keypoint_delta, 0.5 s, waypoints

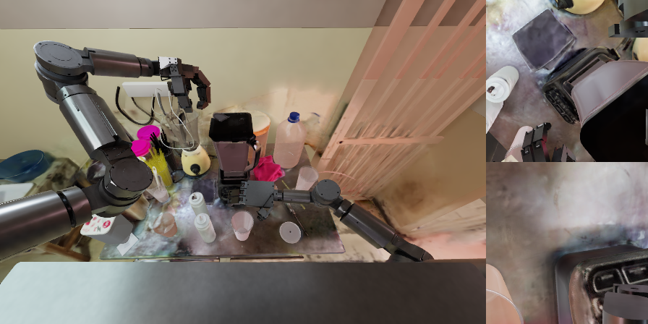R 29 657 326, -5 100 7, 79 8 -61, 104, tips -60 -37 150, -94 -156 147, -69 -176 144, -6 -90 64. L -158 280 483, 21 87 -44, 21 40 89, 56, tips -58 79 132, -66 140 126, -46 169 130, -11 105 32. Base. Head 0 49. Camera 818, 0 75 66, 100 0 0

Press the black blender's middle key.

R502547527495502496502499490i501501500m501501500r500500500 L500500500501501504499498496t500500500r500500500 B500500500
